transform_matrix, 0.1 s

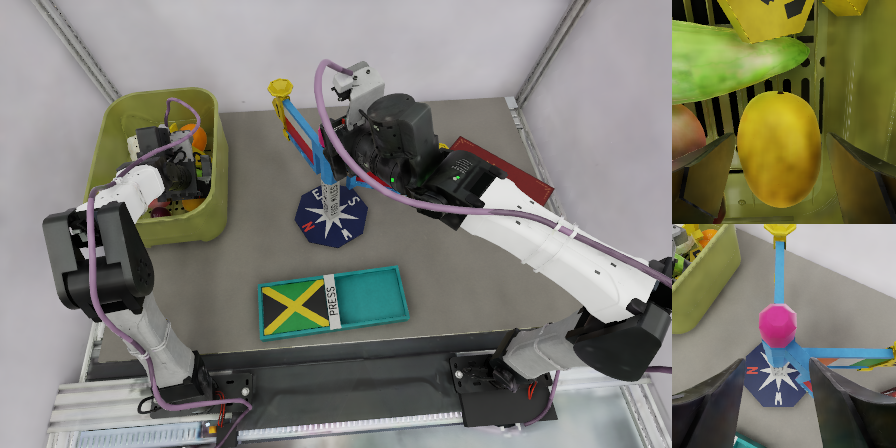R 366 -4 329, 81 45 -37, 49 -87 0, 58. L 466 360 51, 53 1 -85, 2 -100 0, 81. Camera -33 32 816, 45 -3 -89, -7 -100 -1
right matrix: 0.321 0.486 0.813 0.366 0.182 -0.874 0.451 -0.004 0.930 0.003 -0.369 0.329; gripper: 0.058
left matrix: 0.846 0.018 0.533 0.466 0.017 -1.000 0.006 0.360 0.533 0.004 -0.846 0.051; gripper: 0.081

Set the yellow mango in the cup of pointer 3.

left matrix: 0.846 0.018 0.533 0.466 0.017 -1.000 0.008 0.360 0.533 0.003 -0.846 0.051; gripper: 0.078
